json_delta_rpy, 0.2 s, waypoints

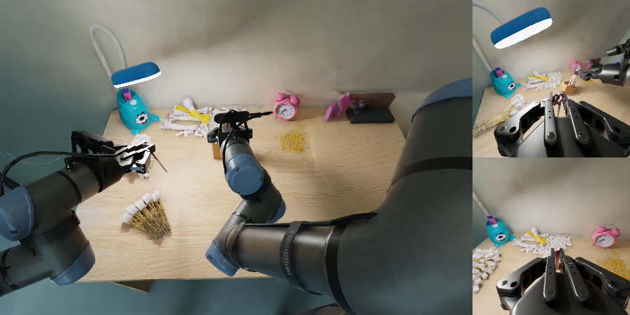R 596 -139 184, 87 -3 -50, -4 -100 -2, 13. L 515 87 247, 68 -57 -46, -60 -79 11, 22. Camera 104 -62 775, 53 -12 -84, -20 -98 1

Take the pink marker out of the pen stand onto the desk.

{"right": {"position": {"x": 0.0, "y": 0.0, "z": 30.0}, "rotation": {"roll": -0.4, "pitch": 0.0, "yaw": 0.0}, "grip": 0.00}, "left": {"position": {"x": -0.4, "y": -0.3, "z": 0.6}, "rotation": {"roll": 0.1, "pitch": 0.4, "yaw": 0.4}, "grip": 0.00}}
